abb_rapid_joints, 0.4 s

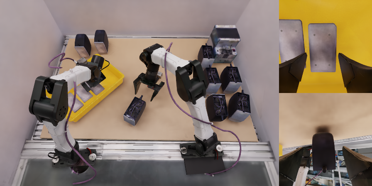R joints 28 131 109 -81 -21 58, 282 -48 71, -38 20 -90, -53 -85 3, 88. L joints -19 110 72 -32 -30 -54, 395 237 33, 43 38 -82, 66 -75 -1, 70. Camera -117 -5 842, 47 -2 -88, -6 -100 -1
T_ROB_R: MoveAbsJ [28.3,130.7,108.9,-81.2,-20.8,58.5], vmax, fine, tool0;
T_ROB_R: g_MoveTo 87.9;
T_ROB_L: MoveAbsJ [-18.7,109.7,71.7,-32.0,-29.7,-54.3], vmax, fine, tool0;
T_ROB_L: g_MoveTo 70.3;

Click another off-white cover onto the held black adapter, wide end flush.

T_ROB_R: MoveAbsJ [28.3,130.5,108.9,-81.5,-22.5,58.6], vmax, fine, tool0;
T_ROB_R: g_MoveTo 88.2;
T_ROB_L: g_MoveTo 69.6;
